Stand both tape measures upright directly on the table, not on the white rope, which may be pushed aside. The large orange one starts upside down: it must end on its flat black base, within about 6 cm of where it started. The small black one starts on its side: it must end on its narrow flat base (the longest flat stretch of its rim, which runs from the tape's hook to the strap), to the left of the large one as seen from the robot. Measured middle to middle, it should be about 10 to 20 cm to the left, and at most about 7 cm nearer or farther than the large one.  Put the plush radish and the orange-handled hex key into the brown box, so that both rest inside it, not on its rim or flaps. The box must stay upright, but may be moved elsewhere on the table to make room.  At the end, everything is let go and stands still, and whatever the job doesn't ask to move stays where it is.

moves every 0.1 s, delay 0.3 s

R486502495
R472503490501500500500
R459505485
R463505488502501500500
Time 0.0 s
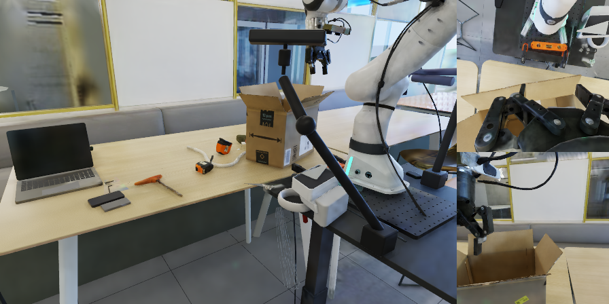C519 R597516552511597479424495436085e645444461

R461506488
R459506488503501501500
R454507486503501501500
R463505489
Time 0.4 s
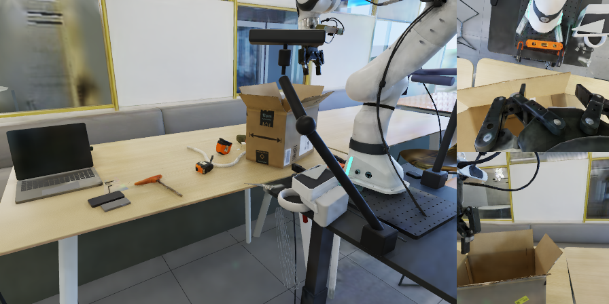C519 R587517548513597480424497435085e644443462

R461505489
R459505489
R453505487502502502500
R461502490
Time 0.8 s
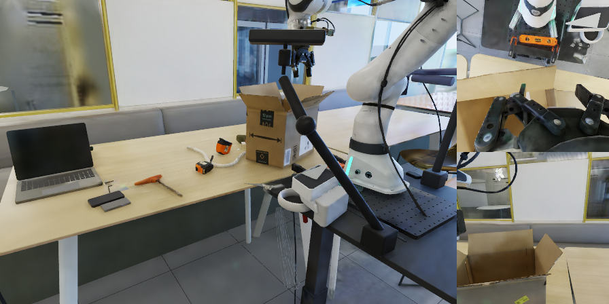C519 R576519544513598483425499434085e643442463

R459501490
R456501489501502501500
R450502488501502501500
R459501490
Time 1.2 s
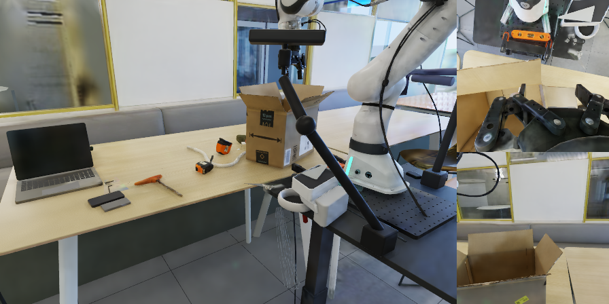C519 R566521540513598485425500434085e640441465

R457502490501501501500
R455502489
R449502487501502501500
R458501489
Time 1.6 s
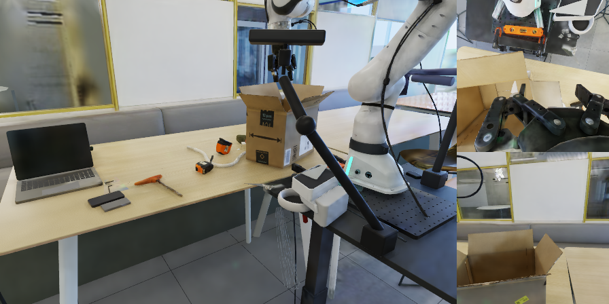C519 R555523536514598486425501434085e637440468

R457503489501501501500
R454504489
R449506487
R459504489
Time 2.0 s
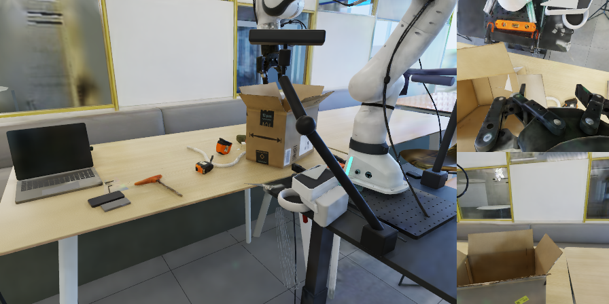C519 R544524533514598489425503434085e632438472

R458507489499501502500
R455509490
R450511488500501503500
R460508490
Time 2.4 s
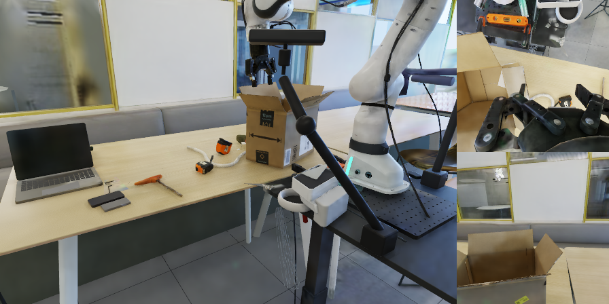C519 R533526529514599490425504434085e627437477

R459511490
R458513492500500502500
R453516492500500503500
R463513495
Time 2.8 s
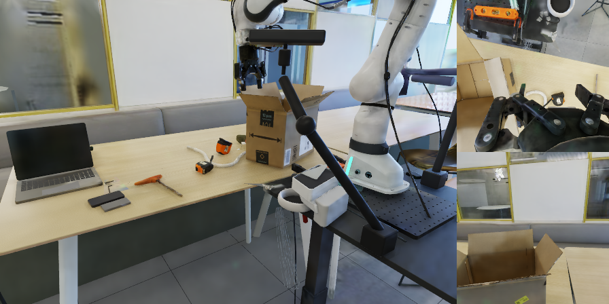C519 R523530525512599490425502433085e621436482

R462515495501500502500
R460517496501500502500
R455521495501499503500
R463517496
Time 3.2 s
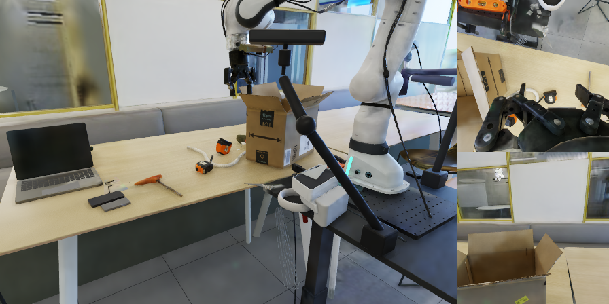C519 R513535522510599489426500433085e615437488

R462519496
R460520496501500503500
R455522495501500503500
R463518495
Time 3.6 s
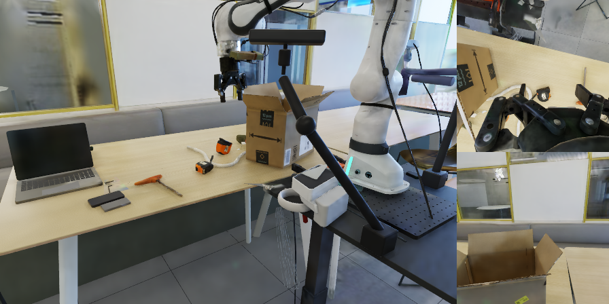C519 R503541520508599490427499432085e608438494

R462520495501500502500
R459521495
R455523494501500503500
R462519495
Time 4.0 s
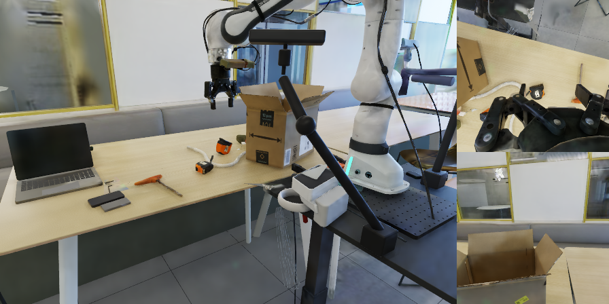C519 R494548518506599491428498431085e601441500

R461521495501501502500
R459522496
R455524495502501502500
R462520496
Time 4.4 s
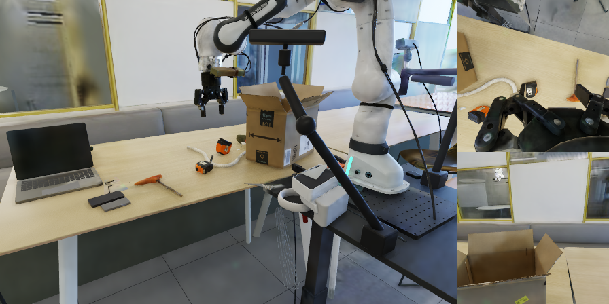C519 R484554516504600491428497431085e593445505

R461522497502502502500
R459524498502502502500
R455526497503502502500
R462521498
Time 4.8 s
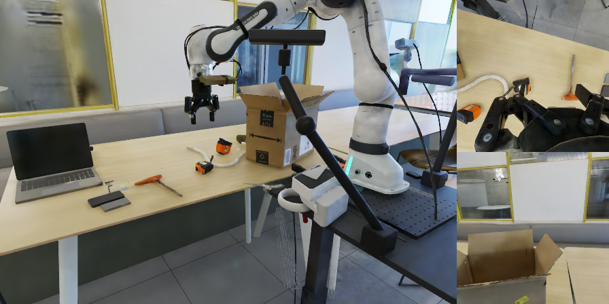C519 R475561514504600493428497430085e584450509

R461523498
R459524498502502501500
R455526498503502502500
R462521499503502501500
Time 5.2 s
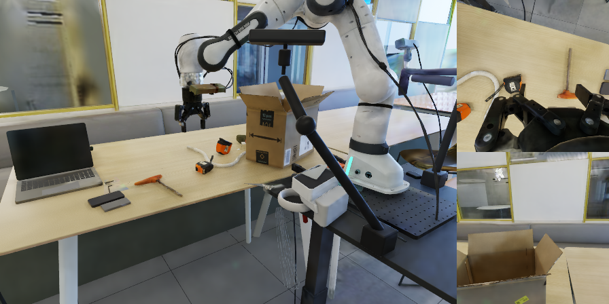C519 R466568512503600494428498431085e576457512

R461523498503502501500
R459524498503502501500
R455526498503502501500
R464521499503502500500
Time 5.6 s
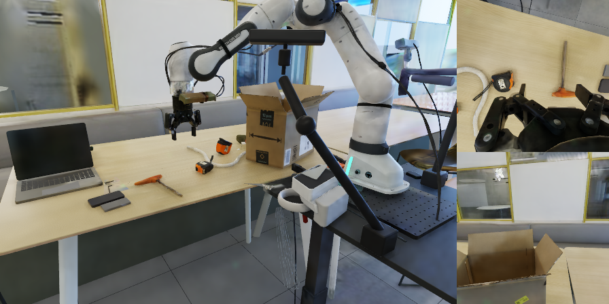C519 R457575510502600496427498431085e568465512

R464523499503502500500
R463525500503502499500
R462525500503502499500
R467521500503502499500
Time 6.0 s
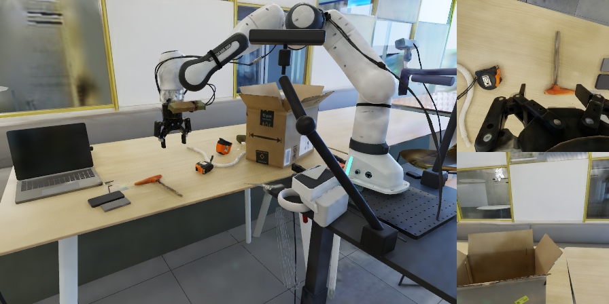C519 R447582508500600497427498432085e560475511

R475522502503502499500
R483522504503502499500
R488520505
R491517506
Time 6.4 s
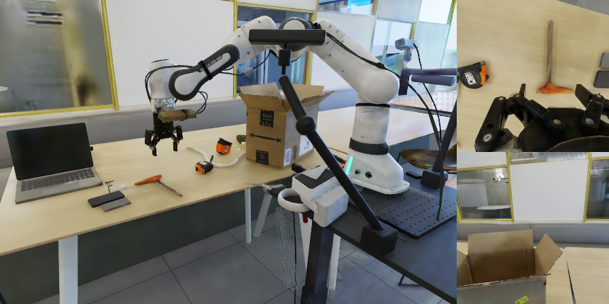C519 R438590506500600498426498432085e554485509

R493513505
R494510505
R494508504
R494508504
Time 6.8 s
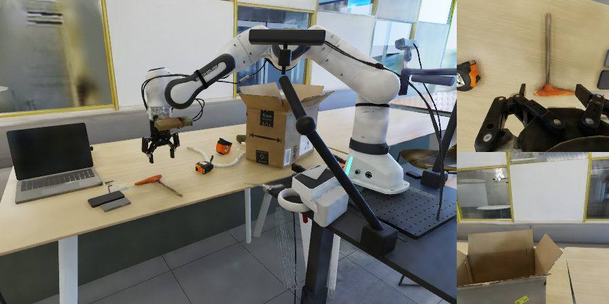C519 R436596506500600498426499433085e551491508

R494508504
R495508505
R495505505
R496502505
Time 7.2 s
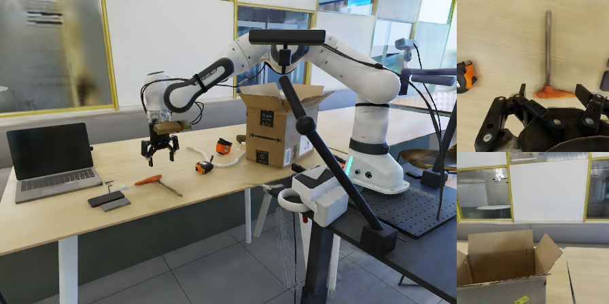C519 R436599506500600498426499433085e550494508

R496500505
R496498505
R496498505
R497499504
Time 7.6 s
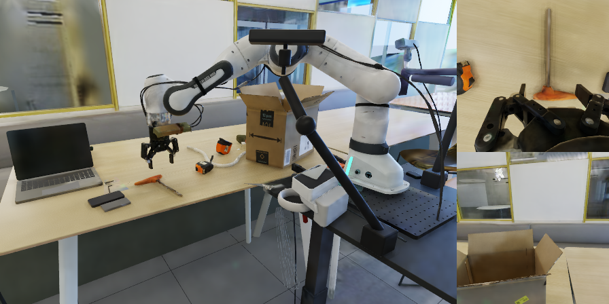C519 R435601506501600498426499433085e550496507

R498499503
hold
hold
hold
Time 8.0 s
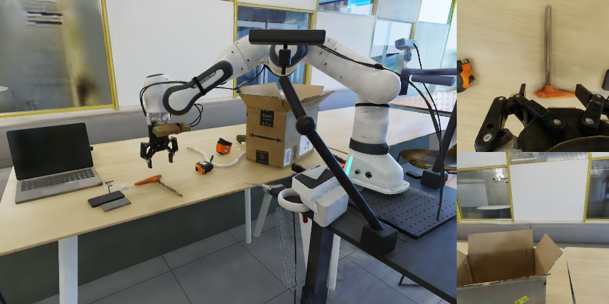C519 R434600507500600500426500433085e549496507

hold
hold
hold
hold
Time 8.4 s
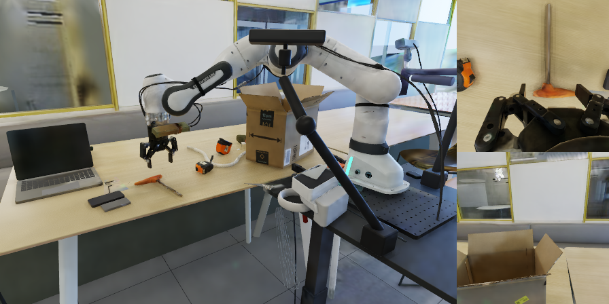C519 R434600507501600501425501433085e549497506

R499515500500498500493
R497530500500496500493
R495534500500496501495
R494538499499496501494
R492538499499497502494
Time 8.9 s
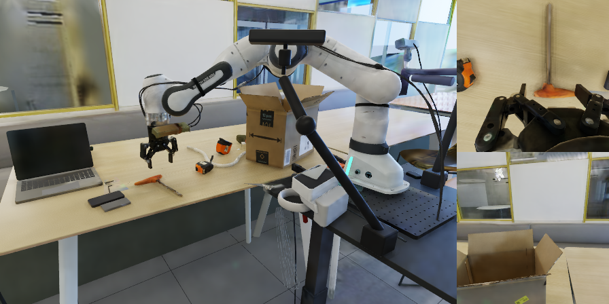C519 R435602507501600501425502433077e549499506

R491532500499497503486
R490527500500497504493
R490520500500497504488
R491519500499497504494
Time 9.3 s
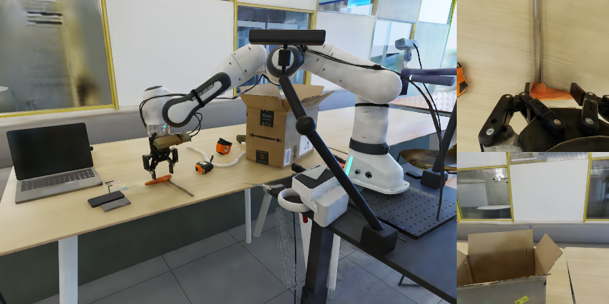C519 R436614507504600501426503433071e547505506

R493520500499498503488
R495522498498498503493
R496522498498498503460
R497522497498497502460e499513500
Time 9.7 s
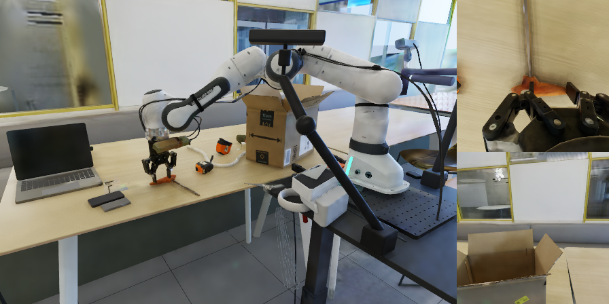C519 R434614508502600502426503432057e547508505

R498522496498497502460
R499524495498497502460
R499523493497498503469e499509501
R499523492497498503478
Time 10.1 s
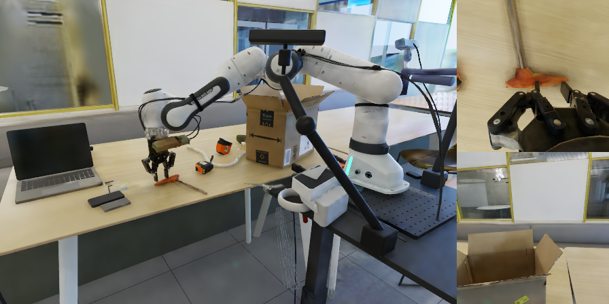C519 R434613509503600503426504432032e547508505

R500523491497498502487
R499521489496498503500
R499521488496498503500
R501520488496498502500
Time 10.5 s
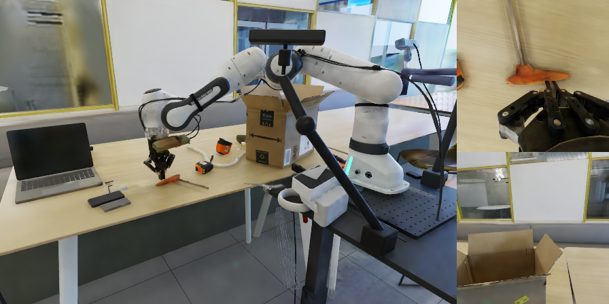C519 R434613510503600504426505432000e547509505

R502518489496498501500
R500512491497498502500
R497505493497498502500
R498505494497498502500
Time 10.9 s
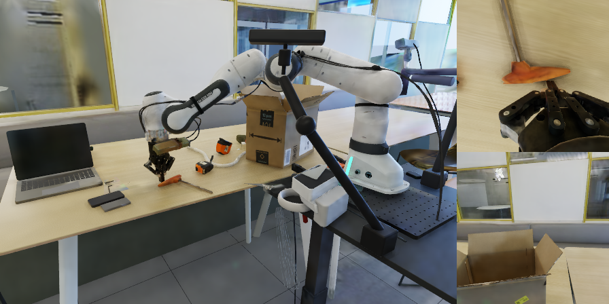C519 R434618509502600503427504432000e547510505

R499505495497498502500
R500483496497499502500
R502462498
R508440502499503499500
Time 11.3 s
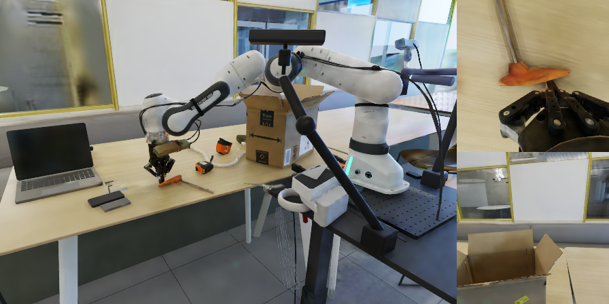C519 R433618508501600502427502431000e547510505

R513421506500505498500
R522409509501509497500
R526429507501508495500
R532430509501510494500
